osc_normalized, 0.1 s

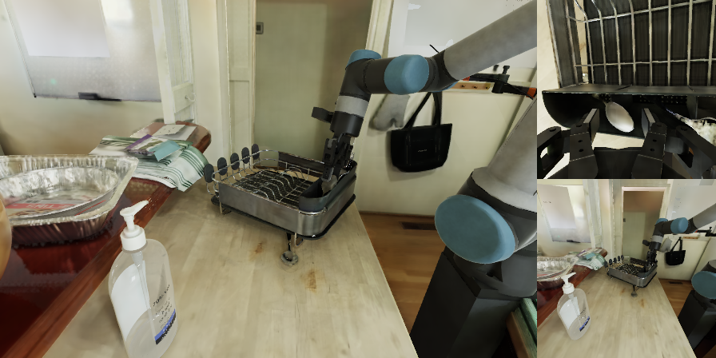R 345 -169 172, 19 28 -94, -53 -78 -34, 48. Camera 480 490 474, 4 -90 -44, -100 -6 3

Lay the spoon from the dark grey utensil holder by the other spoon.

[0.011, 0.018, 0.003, 0.003, -0.002, 0.000, -0.14]
